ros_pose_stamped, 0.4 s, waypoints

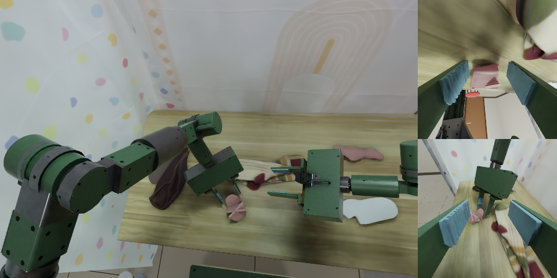R 410 -60 186, 11 88 -47, 99 -12 0, 55. L 405 65 39, -32 -36 -88, 53 -84 15, 56. Camera 221 16 817, 42 15 -89, 11 -99 -12
right_pose: {position: {x: 0.4102, y: -0.0599, z: 0.1855}, orientation: {x: -0.640, y: -0.569, z: -0.387, w: 0.341}}
right_gripper: {position: 0.0554}
left_pose: {position: {x: 0.4049, y: 0.0655, z: 0.0389}, orientation: {x: 0.935, y: 0.252, z: -0.209, w: 0.135}}
left_gripper: {position: 0.0556}

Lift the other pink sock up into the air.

right_pose: {position: {x: 0.4105, y: -0.0599, z: 0.1857}, orientation: {x: -0.641, y: -0.569, z: -0.387, w: 0.340}}
right_gripper: {position: 0.0546}
left_pose: {position: {x: 0.3988, y: 0.0589, z: 0.0232}, orientation: {x: 0.934, y: 0.252, z: -0.212, w: 0.136}}
left_gripper: {position: 0.0553}
